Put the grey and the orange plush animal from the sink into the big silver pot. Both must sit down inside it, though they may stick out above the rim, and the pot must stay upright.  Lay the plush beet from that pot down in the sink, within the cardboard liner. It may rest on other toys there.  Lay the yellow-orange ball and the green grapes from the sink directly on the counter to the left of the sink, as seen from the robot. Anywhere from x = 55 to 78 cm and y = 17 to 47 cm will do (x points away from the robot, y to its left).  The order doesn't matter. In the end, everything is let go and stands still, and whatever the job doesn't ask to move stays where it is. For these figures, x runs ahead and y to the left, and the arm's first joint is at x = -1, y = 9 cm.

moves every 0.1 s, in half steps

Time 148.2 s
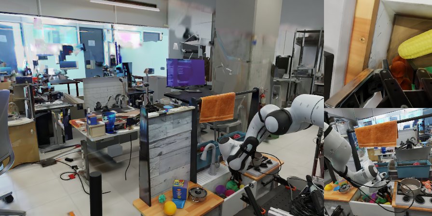C513 R622705581540590518443540428032e632572485

hold
hold
hold
hold
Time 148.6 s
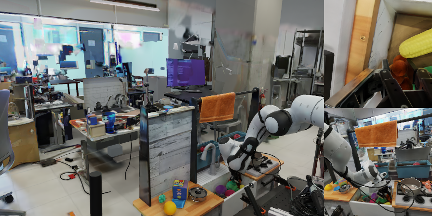C513 R622705582540590519443540428032e632572485

hold
hold
R500498497500502500467
R500498497500502500467
R500498497500502500470
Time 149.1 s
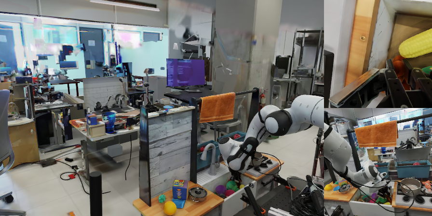C513 R621705582540590519443540428019e632572485

R502498499500500500480
R502498499500500500482
R500498497500500500483
R500498497500500500483
R500498497
R500498497
R500498497
hold
R500484497
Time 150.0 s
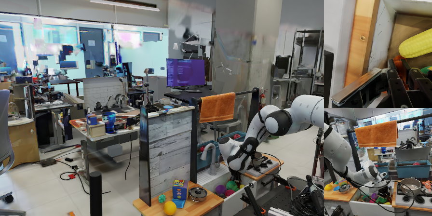C513 R621705582539590519443540428015e632572485

R498470497
R496438495
R495412494
R496388491
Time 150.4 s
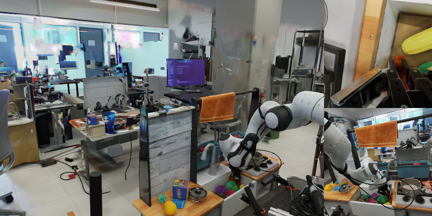C513 R621699583539590519443540428015e632566486

R496376488
R497406482
R500440480
R501474477
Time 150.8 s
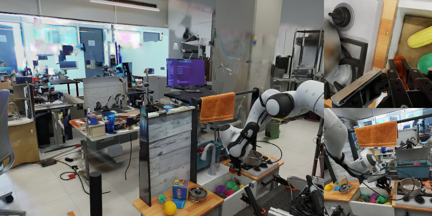C513 R621686583538590519442540429015e632553486

R503494480
R499500486
R497498492
R496494498
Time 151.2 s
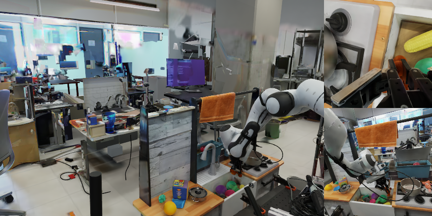C513 R621686581539590518443539428015e631552485

R497492502
R500492503
R501496502
hold
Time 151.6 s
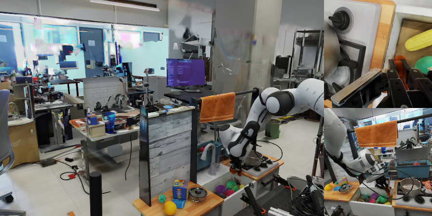C513 R621685581539590519443540428015e631551485

hold
hold
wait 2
R516464515496492498490
R532426531495482496490
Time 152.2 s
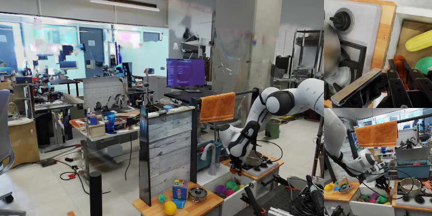C513 R621684582540590519444540428015e632550485

R548392545492474496490
R557372550488468497490
R560366548486466498490
R559370543486464498490
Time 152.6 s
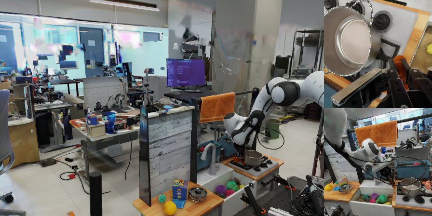C513 R629666591539589522456539419015e638540485

R565384544485462496490
R571398550485460496490
R573434553485460496490
R574464557488464497490
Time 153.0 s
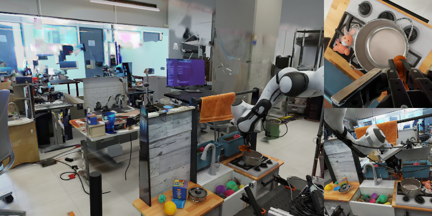C513 R640650599537590523471535411015e645532485

R571486560489466498490
R566512566490466497490
R560532572490464497490
R553544573492468499490
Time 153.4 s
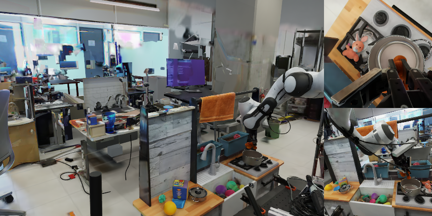C513 R651648605536590524486530406015e652535487

R535574561494472499490
R517590550497478500490
R502596540498482501490
R493590538501486502490
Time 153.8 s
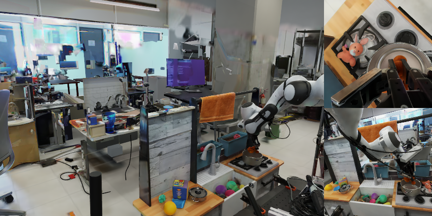C513 R655658608535591523494526404015e654544490

R491576539502490503490
R494562539505492504490
R494552536505494504490
R495540534505494504490
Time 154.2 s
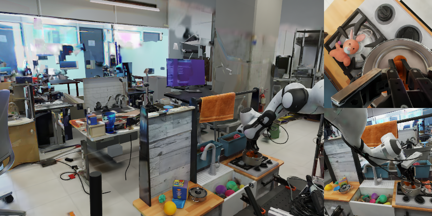C513 R655666609535591523495526403015e654552491

R495536531505494504490
R496532528505494504490
R495532526504494502490
R493534525504494502490
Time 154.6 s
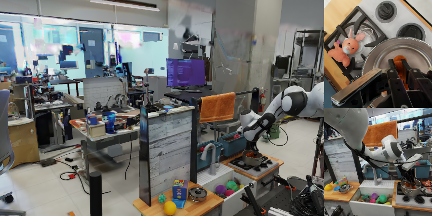C513 R655669610534591523495526404015e654556491

R492536523504494502490
R494532522504494502490
R493526520504494502490
R493518520504494502490
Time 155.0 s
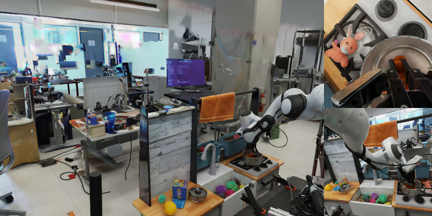C513 R655671611534591523495527404015e654559491

R494516519504494502490
R493514518502494503490
R493516518502494503490
R493514515502494503490
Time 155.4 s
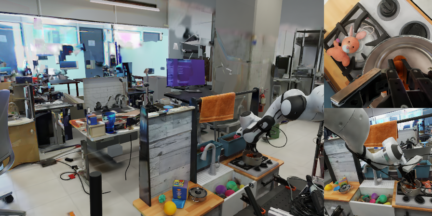C513 R654672612534591524497527404016e654560491

R494514512
R495514506
R496514501
R498512497
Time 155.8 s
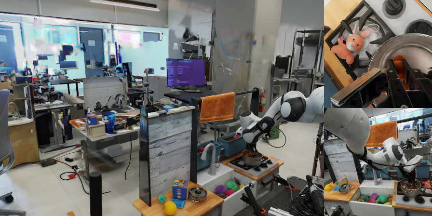C513 R654672614533591526498528404017e654562491

R498512494
R497512492
R497512492
R498512491
R498512491
R498512491
R498512491
R498512491498502501514
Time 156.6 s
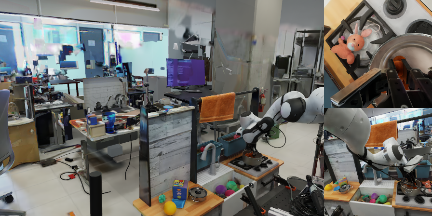C513 R654672614533591526498528404016e654563491

R498512491498502501510
R497512490498502501510
R498506494
R499492498
